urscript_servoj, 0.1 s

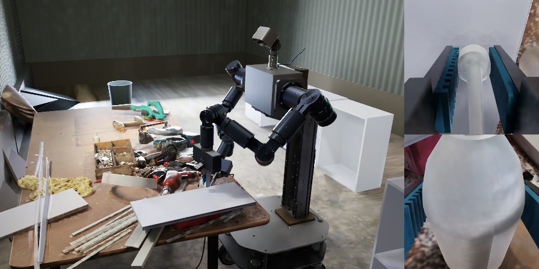R joints 143 -119 -25 40 -13 -32 -79, 450 216 60, 65 63 -42, 70 -72 0, 49. L joints -137 -84 133 -88 -37 117 -61, 479 315 124, 1 0 -100, 20 -98 0, 18. Camera 994 1677 881, -32 -88 -34, -94 34 0
servoj([2.4969, -2.0735, -0.4409, 0.6930, -0.2285, -0.5649, -1.3708]) # right
rq_move(120) # right
servoj([-2.3830, -1.4728, 2.3234, -1.5308, -0.6495, 2.0398, -1.0594]) # left
rq_move(205) # left

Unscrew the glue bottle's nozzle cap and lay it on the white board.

rq_move(160) # right
servoj([-2.3874, -1.3764, 2.3501, -1.5333, -0.7212, 1.9830, -0.9008]) # left
rq_move(244) # left
